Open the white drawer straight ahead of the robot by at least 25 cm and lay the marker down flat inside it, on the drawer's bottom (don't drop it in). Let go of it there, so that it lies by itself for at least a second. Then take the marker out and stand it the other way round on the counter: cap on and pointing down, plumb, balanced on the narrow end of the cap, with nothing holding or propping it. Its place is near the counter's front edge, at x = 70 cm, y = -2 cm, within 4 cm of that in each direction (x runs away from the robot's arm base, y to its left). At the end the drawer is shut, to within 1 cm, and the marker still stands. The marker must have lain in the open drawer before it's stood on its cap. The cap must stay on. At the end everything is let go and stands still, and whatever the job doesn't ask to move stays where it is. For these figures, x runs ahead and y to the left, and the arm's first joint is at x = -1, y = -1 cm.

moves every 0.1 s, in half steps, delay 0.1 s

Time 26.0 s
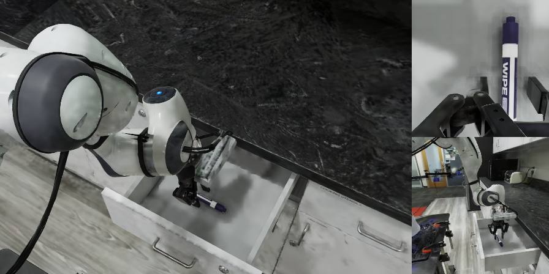C554 R496745379524596485450499414045e442591331

hold
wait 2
R500500500500500500460
R500500500500500500460
R500500500500500500460
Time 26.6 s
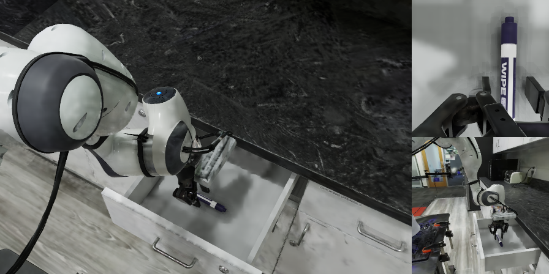C554 R496745379524596485450499414036e442591331

R500500500500500500468
R500500500500500500478
R500500500500500500483
R500500500500500500483
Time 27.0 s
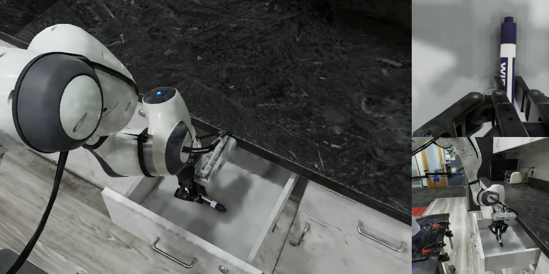C554 R496745379524596485450499414016e442591330

R500500500500500500483
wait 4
R500466500505502504490
R500434500508502507490
R499382502514504515490
R498342499518506521490
R498316499525508532490
